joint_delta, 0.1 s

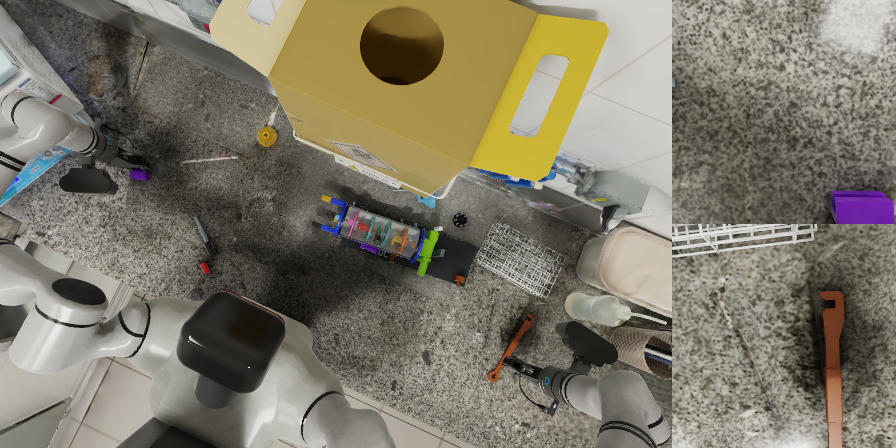R joints -125 -26 -24 -74 -24 -52 -212, 170 -538 62, -9 2 -100, -18 -98 0, 28. L joints -8 -55 101 87 99 84 -25, 238 461 18, 0 -1 -100, -36 93 0, 23. Camera 216 -84 933, 10 4 -99, 41 -91 0

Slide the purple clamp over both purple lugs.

R500500500500500500500501 L499512492505489510497477
